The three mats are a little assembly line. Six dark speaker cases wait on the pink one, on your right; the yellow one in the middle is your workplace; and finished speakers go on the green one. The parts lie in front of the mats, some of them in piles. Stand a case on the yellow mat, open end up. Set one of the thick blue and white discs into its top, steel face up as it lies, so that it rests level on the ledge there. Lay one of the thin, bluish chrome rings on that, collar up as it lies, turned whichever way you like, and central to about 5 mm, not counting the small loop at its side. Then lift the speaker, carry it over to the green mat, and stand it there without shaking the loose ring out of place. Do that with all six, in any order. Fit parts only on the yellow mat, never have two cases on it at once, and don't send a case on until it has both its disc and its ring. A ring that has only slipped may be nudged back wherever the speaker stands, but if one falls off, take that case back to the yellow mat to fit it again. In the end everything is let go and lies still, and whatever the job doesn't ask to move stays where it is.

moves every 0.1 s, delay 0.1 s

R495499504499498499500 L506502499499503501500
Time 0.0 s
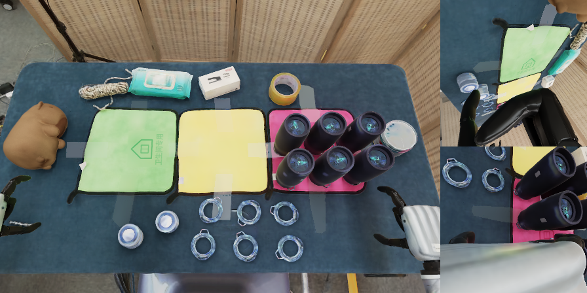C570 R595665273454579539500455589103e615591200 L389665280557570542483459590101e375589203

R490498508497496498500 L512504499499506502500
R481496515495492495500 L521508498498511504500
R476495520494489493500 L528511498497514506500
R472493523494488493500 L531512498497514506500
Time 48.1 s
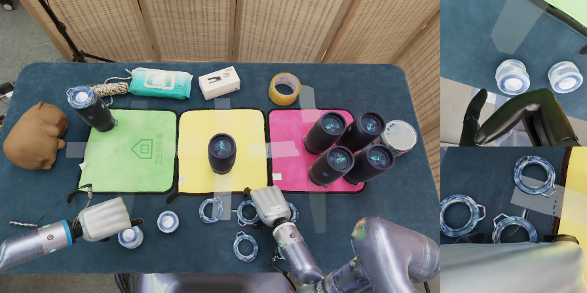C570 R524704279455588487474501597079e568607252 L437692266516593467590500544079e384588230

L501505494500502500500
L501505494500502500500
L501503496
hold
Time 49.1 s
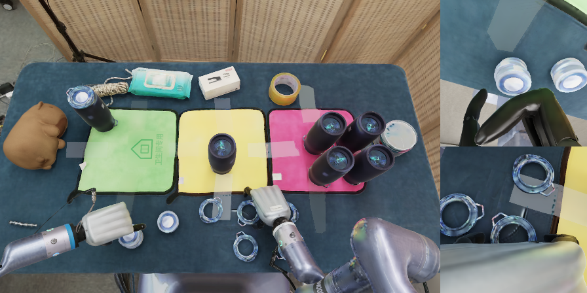C570 R524705280455589487474501597079e568608251 L438695264515593467591500542079e384590230

R499511498 L500512499
R499507499 L500508500500501500485
R499506498 L500506500500501500485
R499504499 L500502500500500500477
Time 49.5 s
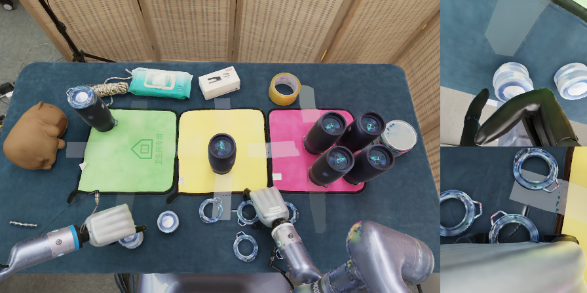C570 R524708280455589487474501597079e567611251 L438700264515593466591500541070e385594230

R499503499 L500501500500500500483
R499502499 L500500500500500500488
R499502499 L500500500500500500488
R499502499 L500493500500500500488
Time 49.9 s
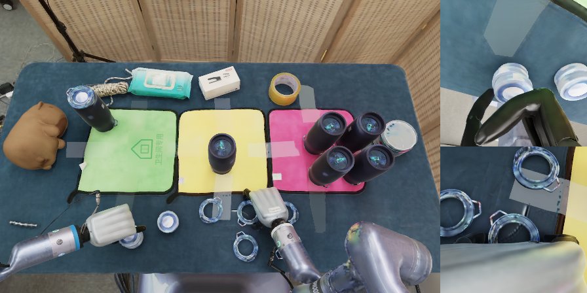C570 R524709280455589487474501597079e567612250 L438700264515593466591500541058e385594230

R499502499 L500486501
R499502499 L505479507
L511476512
L519475518
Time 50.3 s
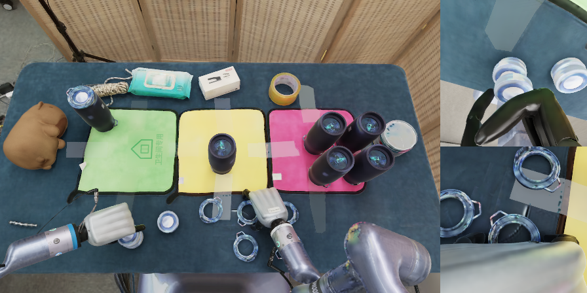C570 R523710279455588487474501597079e567612250 L440693265515593466591500541058e385589231

L522477520
L522479520
L522480520
L523480521
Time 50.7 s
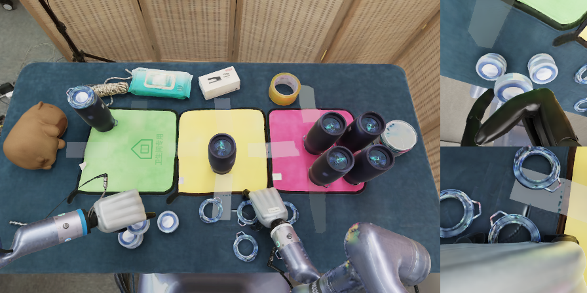C570 R523710279455588487474501597079e567612250 L448686272515593466591500541058e388582235

L524479522
L515487514
L515487514
L519484517
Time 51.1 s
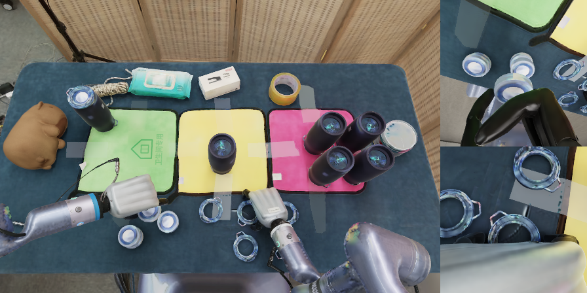C570 R523710279455588487474501597079e567612250 L456679278515593466591500541058e392578239

L526478522
L516486513
L515487514
L519485518
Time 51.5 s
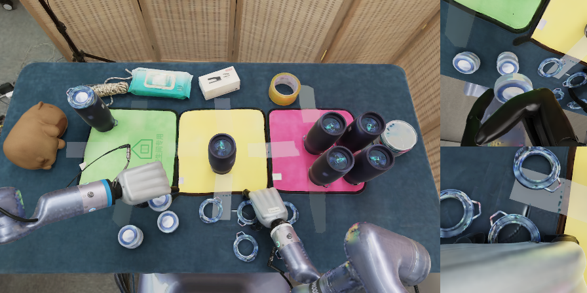C570 R523710279455588487474501597079e567612250 L463673284515593466591500541058e396574242

L525480523
L516487514
L516487515
L520486519
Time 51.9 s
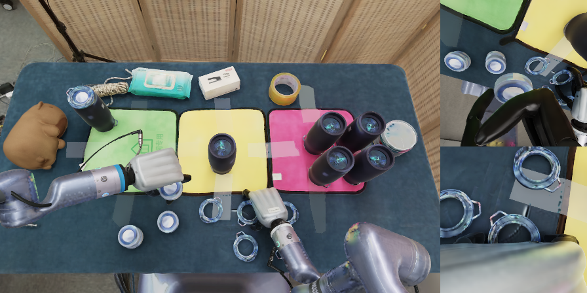C570 R523710279455588487474501597079e567612250 L471667291515593465591501542058e403570246

L526482523
L516490513
L516491514
L522490519
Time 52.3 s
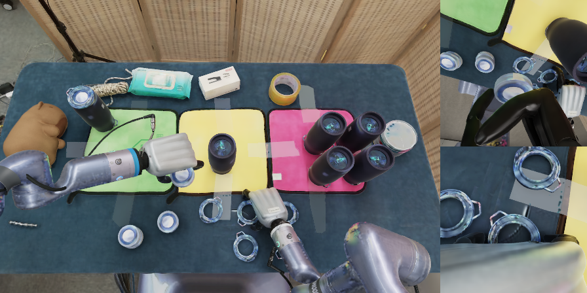C570 R523710279455588487474501597079e567612250 L479662298515593465591501542058e410568250

L528486523
L517492513
L517496514
L523499519
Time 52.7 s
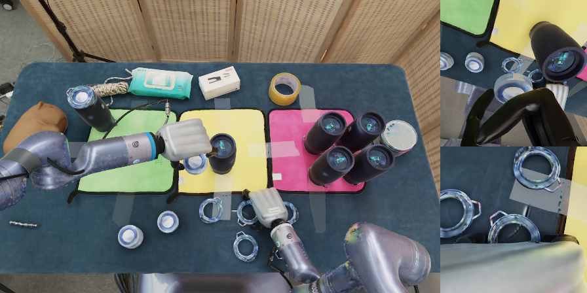C570 R523710279455588487474501597079e567612250 L486659304515593466591500542058e417567253

L527497521
L519498513
L514502511
L514504511
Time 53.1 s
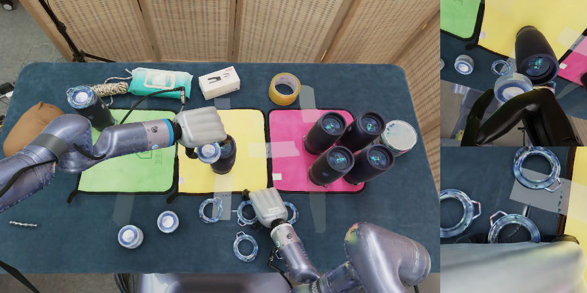C570 R523710279455588487474501597079e567612250 L495658311515593466591500542058e425569256

L513504509
L511503507
L509503506
L507502504
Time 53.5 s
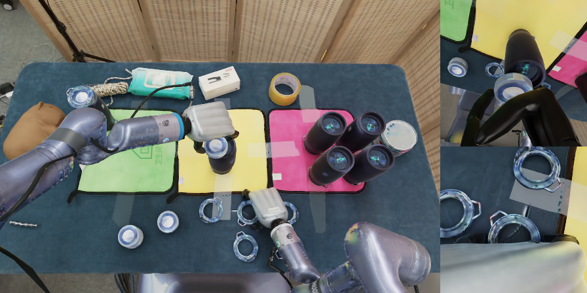C570 R523710279455588487474501597079e567612250 L499660315515593466591500542058e431573258

L506501504
L506501504
L506502504
L506502504
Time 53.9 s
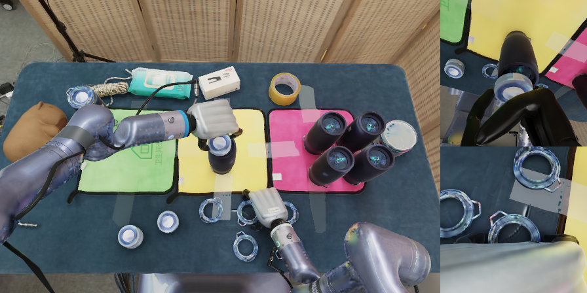C570 R523710279455588487474501597079e567612250 L501660316515593466591500542058e433574258

L505501503
L503500501
hold
hold
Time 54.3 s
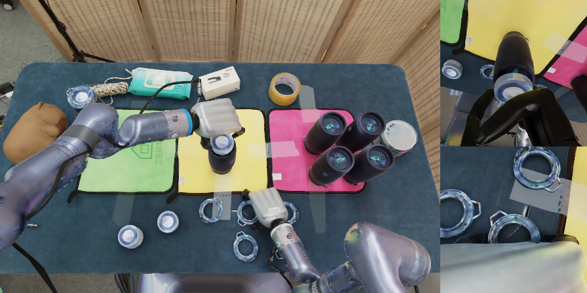C570 R523710279455588487474501597079e567612250 L502661317515593466591500541058e435576259

hold
R500499500 L501504500
R500499499 L501508500
R500499500500501500489 L500509500
R500499500500501500489 L500507500
R501500500500500500494 L501504500
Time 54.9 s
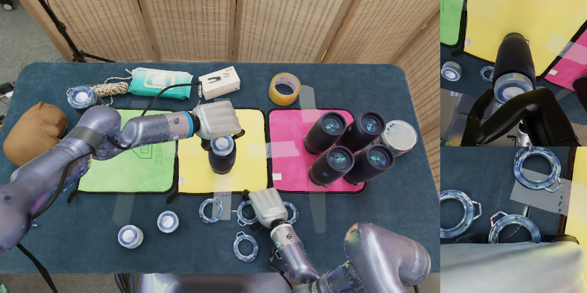C570 R523710279455588487475501597076e567612250 L502664317515593466591500541058e435578259

R500501500 L501503500
R500501500500500500494 L500503501
R501501500500500500495 L500503501
R501501500500500500493 L500501501500499499526
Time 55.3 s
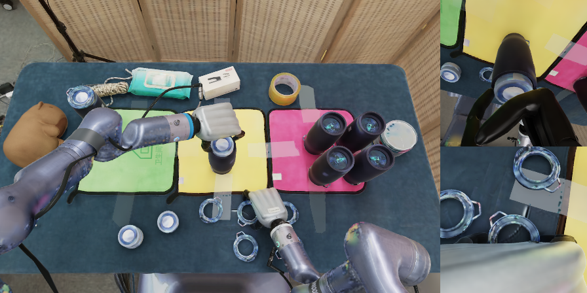C570 R523710279455588487474501597069e567612250 L503665317515593466591500541058e435579259

R500501500500500500494 L500500501500500499526
R500501500500500500494 L500500500500500500513
R500501500500500500504 L500500500500500500505
R500495500 L500494500
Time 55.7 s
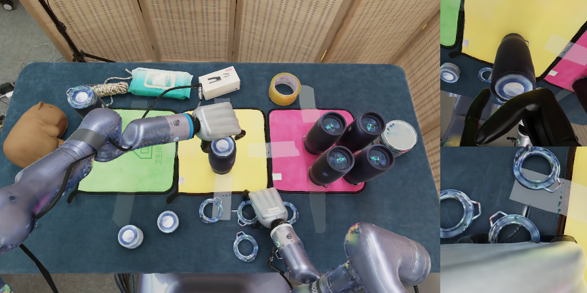C570 R523710279455588487474501597068e567611250 L503666317515593466591500541070e435579259

R501488500 L500487500
R501476506500498500500 L490485498502501501500
R501468511501496500500 L480487496504501502500
R500465517501494500500 L471491494504500502509
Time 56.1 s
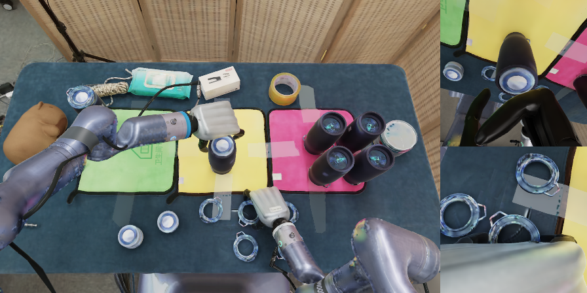C570 R524702280456588485472502596068e569604252 L499661316513594469592500539070e431574258

R500466518500493500500 L468493493503500501509
R501469518501494500500 L469495493503500501506
R501470517501494500500 L469495493503500501512
R500469517500494500500 L467495491503501501512
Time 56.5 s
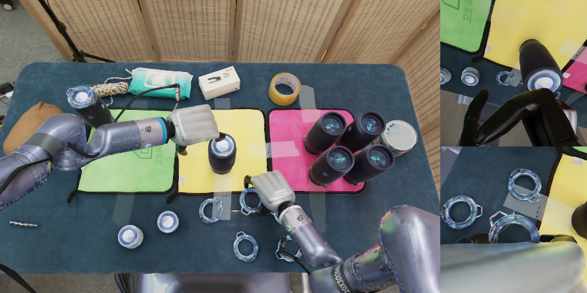C570 R524691286456588482464502593068e571590253 L488659314511596473592500539077e422570255

R501468519501494500500 L467496492504501501507
R501468518501494500500 L472496493503500501506
R500468519501493500500 L476496493502500501506
R500469519501494499500 L479496495503501501500
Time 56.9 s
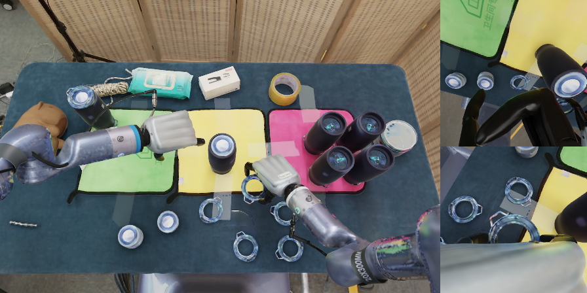C570 R524677294458588477456502590068e574574251 L475658310508597478593501537086e413567251

R501470520501494499500 L484498496
R500471520501494500500 L489498497
R502475519502494499500 L492498498501500500500
R501484511501496499500 L494499498
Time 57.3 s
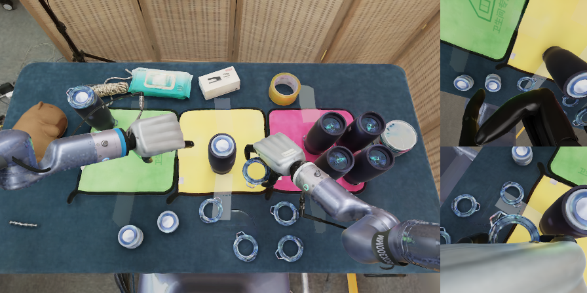C570 R525667301459588475450502587068e576566247 L470657309507598480593500537086e410565249

R500489511501496499500 L498500499
R500491512500497500500
R501492513501497500500
R502495510
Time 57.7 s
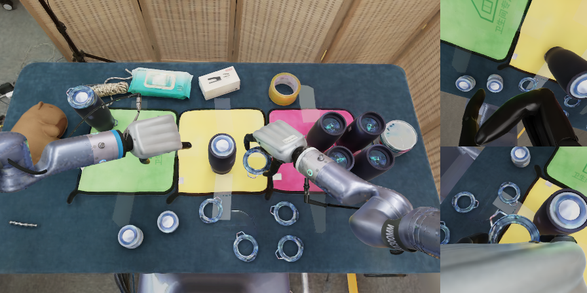C570 R525662306460588473446502584068e577563246 L469657308507598480593500537086e409565248

R501495508501498499500
R500496505
R500497506
R500499507500498500500
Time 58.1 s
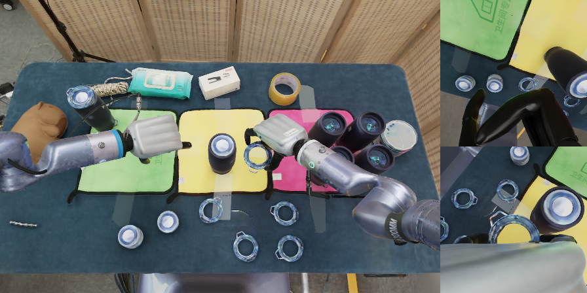C570 R525661309461588473445502583068e578564245 L469657309507598481593500537086e409565248

R500499508
R501500506
R500500503
hold
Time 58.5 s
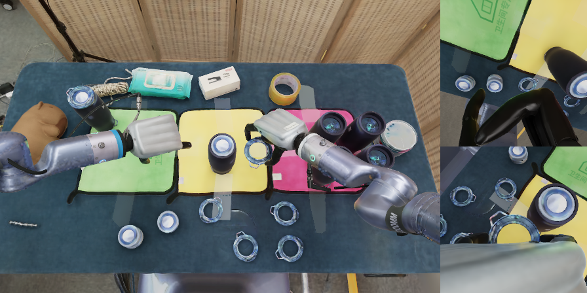C570 R526661311462588472444502583068e578565246 L469657309507598481593500537086e409565248

hold
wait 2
R492500502
R485501504
R473501507501499500500
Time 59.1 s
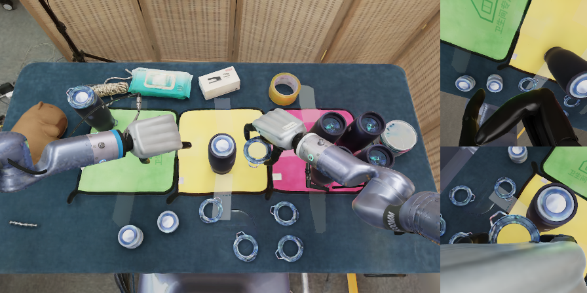C570 R524661311462588472443502582068e577565247 L469657309507598481593500537086e409565248

R467501509
R473501505
R474501505
R470502508500501499500
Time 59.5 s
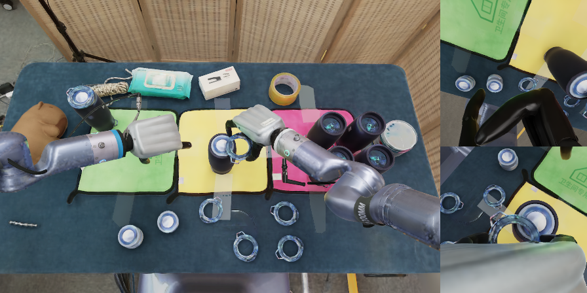C570 R513662314463589473443501582068e570567250 L469657309507598481593500537086e409565248

R476501505
R484501503
R489502504
R490505502
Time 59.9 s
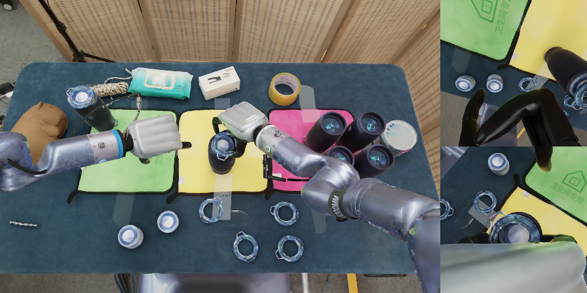C570 R505663317463589473443501582068e563568252 L469657309507598481593500537086e409565248

R496510500
R501510500
R501507500
R501502501500500499523
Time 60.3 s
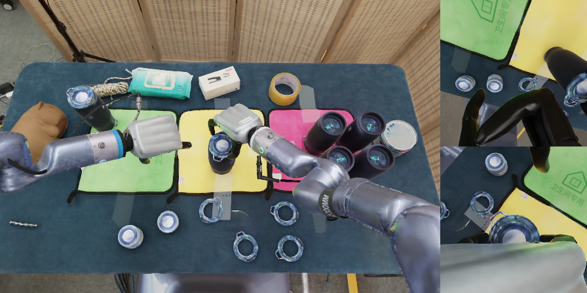C570 R503666317463589473443502582068e561570253 L469657309507598481593500537086e409565248

R501501500500500499523
R501500500500500500510
hold
hold
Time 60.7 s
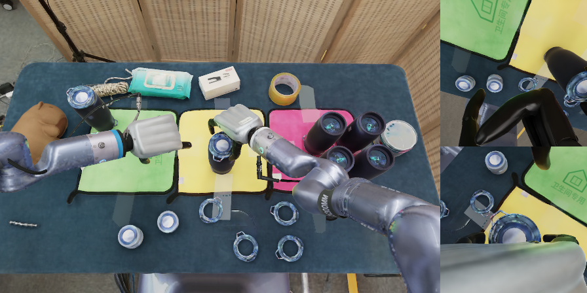C570 R503666317464589473443502582077e560570253 L469657309507598481593500537086e409565248

hold
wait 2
R500500501
R500494501
R500488500
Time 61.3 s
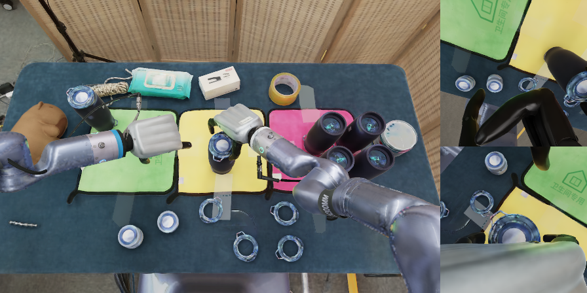C570 R504665317464589473443502582077e561569253 L469657309507598481593500537086e409565248

R508487499501499499500
R516489498
R529495497502499498500 L506500502
R535498496502499497500 L511501503501501500500
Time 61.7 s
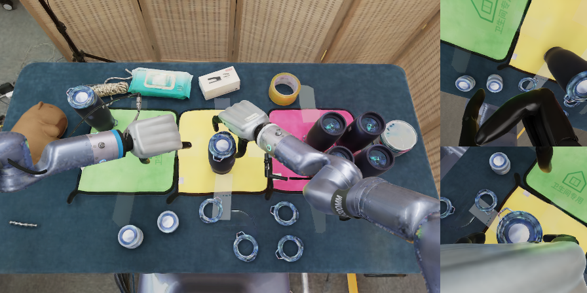C570 R508661316465590474442501581077e565566251 L469657309507598481593500537086e409565249

R529500497 L512500502
R529500497502499498500 L518501504
R533501496502499498500 L526502507501501501500
R535501496502499498500 L530502506502501501500
